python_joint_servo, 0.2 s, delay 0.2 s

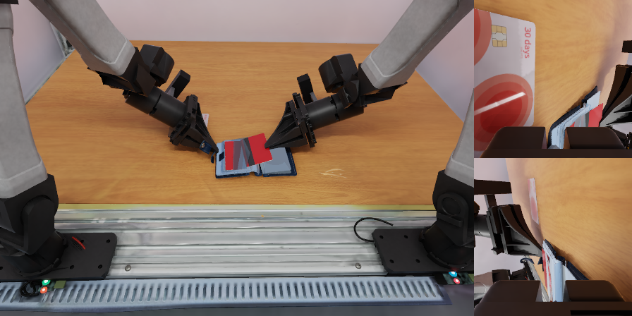R joints 19 110 39 13 -61 40, 222 -58 34, -4 91 -40, -6 -40 -91, 1. L joints -22 109 45 -1 47 -35, 235 60 12, 1 -79 -62, 3 -62 79, 0. Camera -196 31 425, 70 -3 -71, -3 -100 2
right.servo_j([0.328, 1.917, 0.686, 0.230, -1.071, 0.700])
right.gripper.move(0.001)
left.servo_j([-0.380, 1.897, 0.785, -0.010, 0.818, -0.613])
left.gripper.move(0.000)

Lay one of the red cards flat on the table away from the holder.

right.servo_j([0.223, 1.848, 0.690, 0.051, -1.177, 0.520])
right.gripper.move(0.000)
left.servo_j([-0.384, 1.899, 0.780, -0.016, 0.782, -0.610])
